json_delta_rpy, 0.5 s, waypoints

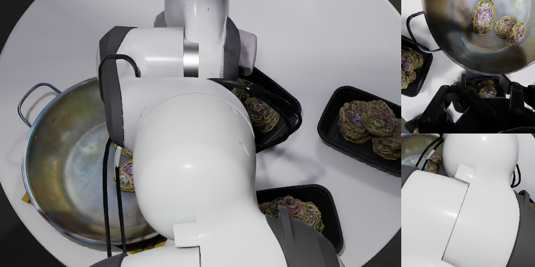R 611 -299 154, 0 1 -100, 100 7 0, 70. Camera 141 -13 1105, 40 -25 -88, -53 -85 0

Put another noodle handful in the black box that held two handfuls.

{"arm": {"position": {"x": 6.3, "y": 63.0, "z": 9.5}, "rotation": {"roll": -0.3, "pitch": 0.0, "yaw": 10.8}}}
